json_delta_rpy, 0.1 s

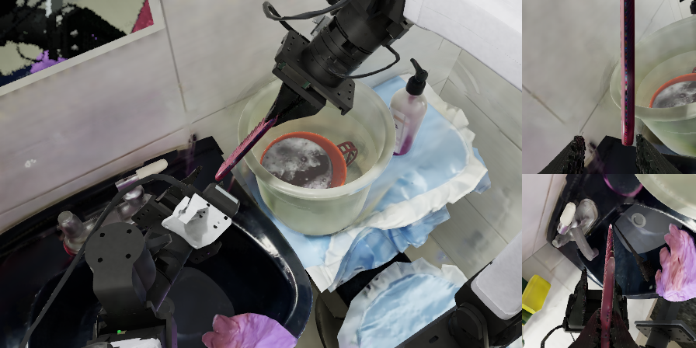R 327 -105 335, 15 59 -79, -72 -48 -50, 6. L 329 -2 262, 58 -80 -16, -74 -45 -50, 34. Camera 26 97 825, 42 -26 -87, -52 -85 0

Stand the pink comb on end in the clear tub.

{"right": {"position": {"x": 1.1, "y": -15.7, "z": 2.8}, "rotation": {"roll": -3.6, "pitch": -2.4, "yaw": 5.1}, "grip": 0.00}, "left": {"position": {"x": -8.1, "y": 7.2, "z": -7.0}, "rotation": {"roll": 0.8, "pitch": 2.9, "yaw": 2.5}, "grip": 0.37}}
